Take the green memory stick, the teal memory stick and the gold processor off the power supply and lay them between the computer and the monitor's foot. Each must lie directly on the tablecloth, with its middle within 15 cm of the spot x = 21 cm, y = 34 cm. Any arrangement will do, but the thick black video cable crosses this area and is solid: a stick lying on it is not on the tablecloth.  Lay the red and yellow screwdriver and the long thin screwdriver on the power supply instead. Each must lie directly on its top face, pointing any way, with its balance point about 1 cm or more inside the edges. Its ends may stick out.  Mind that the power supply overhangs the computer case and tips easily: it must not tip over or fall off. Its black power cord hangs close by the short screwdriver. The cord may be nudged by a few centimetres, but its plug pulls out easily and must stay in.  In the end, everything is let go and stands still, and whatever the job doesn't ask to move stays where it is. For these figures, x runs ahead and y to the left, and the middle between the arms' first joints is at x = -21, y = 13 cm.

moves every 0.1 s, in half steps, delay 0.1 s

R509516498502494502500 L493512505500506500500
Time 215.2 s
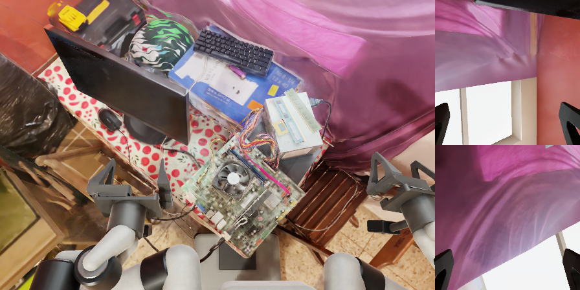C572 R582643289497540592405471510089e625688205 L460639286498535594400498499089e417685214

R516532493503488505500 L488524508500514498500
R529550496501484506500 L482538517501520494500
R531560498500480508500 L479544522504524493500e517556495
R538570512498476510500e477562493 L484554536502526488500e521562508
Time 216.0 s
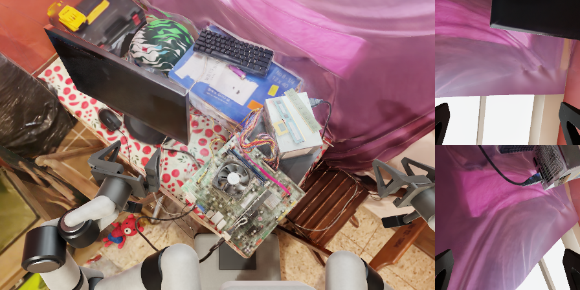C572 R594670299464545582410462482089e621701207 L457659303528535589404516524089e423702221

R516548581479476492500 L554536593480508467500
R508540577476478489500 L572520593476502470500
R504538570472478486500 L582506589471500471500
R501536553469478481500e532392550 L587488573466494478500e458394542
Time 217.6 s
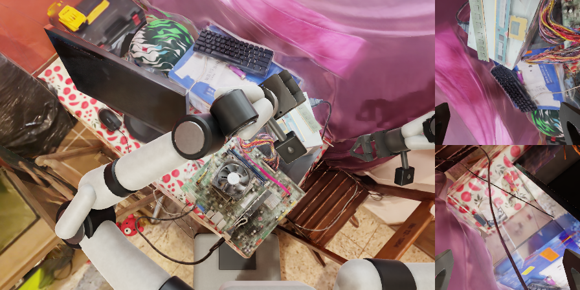C572 R599707312471596506407473474089e625654238 L528642313529590532423542452089e440641259

R518512473486502491500 L562488460478488499500e546436495
R524512474488506491500 L547482469486488497500
R523508476491508492500 L541484478488490498500
R516498491497506495500 L525500489492496500500e520472492
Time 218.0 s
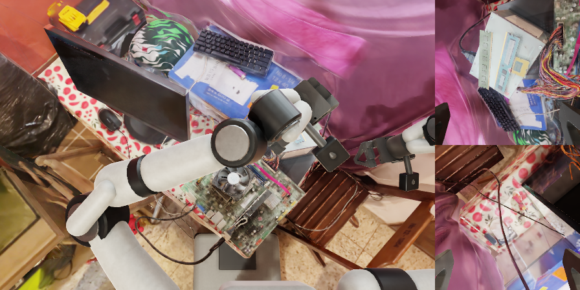C572 R604711306477597497405477480089e624649238 L538640306528593522427535441089e447632260

R504496499 L509504498e506482489
L501496504
L498496508
L498498508
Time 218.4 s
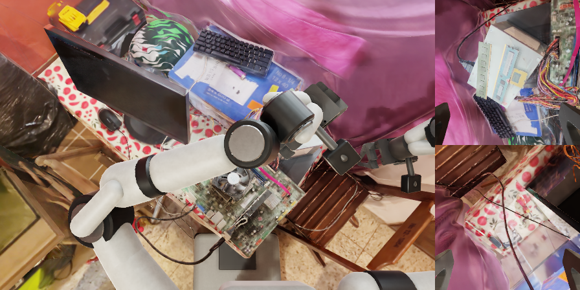C572 R604710306477597497405477481089e623648237 L539641304526595519427533440089e449629260

R498498502 L499498506
L499498504
hold
hold
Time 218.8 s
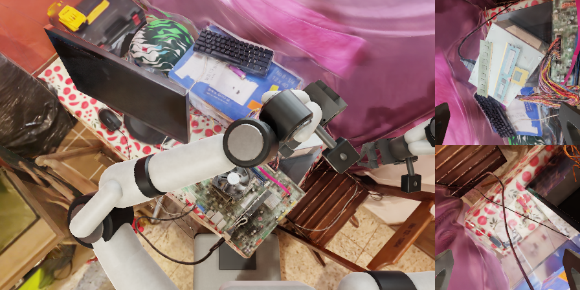C572 R604710306477597497405477481089e623648237 L539640305527594520427534441089e450629260

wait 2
L505516507498502502492
L510530512495506505492
L513552517494510511484e520494504
L517562516491512514488e525492505
L519568518490514518478
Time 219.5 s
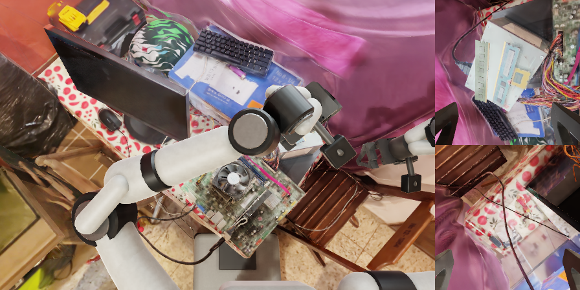C572 R604710306477597497405477481089e623648237 L540650309521597514422526443069e453630261

L523568517490520520485
L520576512487520524483
L516574512485518521491e545500518
L511560508488516518495e539492508
